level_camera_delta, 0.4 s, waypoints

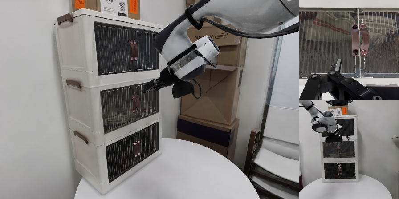R -5 154 735, -62 56 55, -66 0 -75, 87. Camera 650, 0 26 97, 100 1 0

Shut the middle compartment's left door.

done
